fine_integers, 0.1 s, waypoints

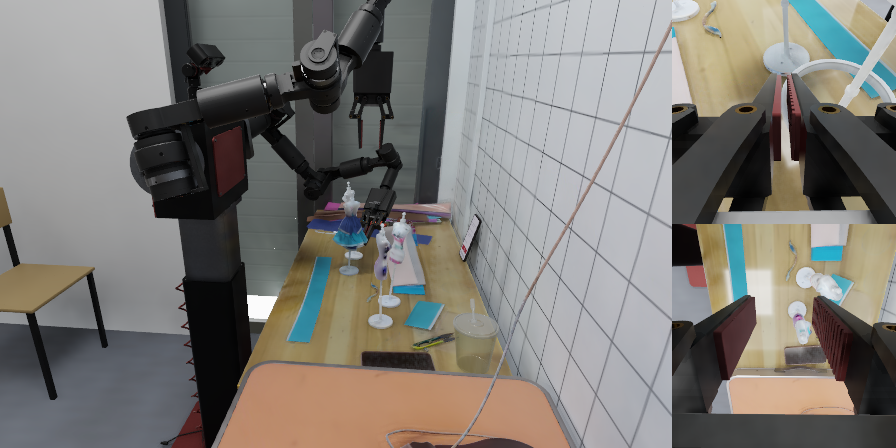R 423 -98 453, 0 -1 -100, 100 0 0, 43. L 405 183 71, -29 -77 -57, -93 36 -1, 4. Camera 448 -1217 640, -9 93 -34, 99 10 0
42342,-9846,45324,22230,22176,-113,4301,40467,18328,7060,12784,-18679,6771,417

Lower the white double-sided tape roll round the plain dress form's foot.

42336,-9841,45327,22316,22185,3,4490,40467,18328,4560,12846,-18638,6728,0
